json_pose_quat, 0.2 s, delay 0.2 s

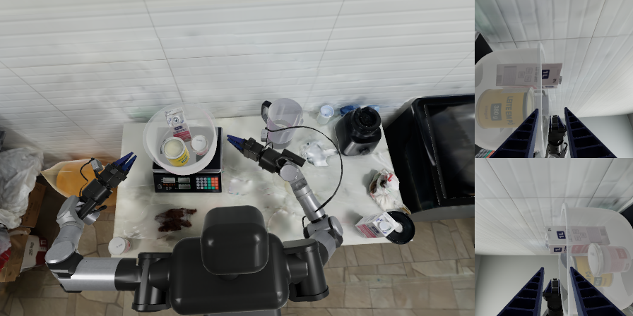R 499 -21 299, 63 78 0, 0 0 -100, 35. L 449 380 300, 78 -63 0, 0 0 100, 35. Camera 32 -39 1333, 34 -1 -94, -7 -100 -2
{"right": {"position": [0.499, -0.021, 0.299], "rotation": [0.667, -0.666, 0.238, -0.236], "gripper": 0.035}, "left": {"position": [0.449, 0.380, 0.300], "rotation": [0.637, 0.638, 0.307, 0.305], "gripper": 0.035}}

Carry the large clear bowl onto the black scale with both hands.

{"done": true}
